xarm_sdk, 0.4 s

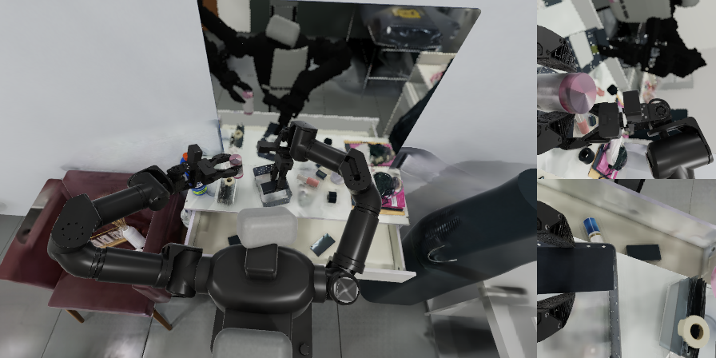R 447 -15 98, -34 24 -91, 91 32 -26, 57. L 441 135 267, 61 -73 -31, -77 -64 0, 46. Camera -194 -28 1129, 55 3 -84, 7 -100 1
right.set_servo_cartesian([447.0, -15.3, 98.5, -164.2, -19.0, 104.0])
right.set_gripper_position(520)
left.set_servo_cartesian([440.9, 134.6, 267.5, 179.9, -71.7, -50.0])
left.set_gripper_position(419)

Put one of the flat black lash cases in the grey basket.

right.set_servo_cartesian([446.2, -17.2, 20.7, -164.2, -19.1, 103.9])
right.set_gripper_position(413)
left.set_servo_cartesian([441.0, 134.5, 267.7, 179.9, -71.6, -49.9])
left.set_gripper_position(316)
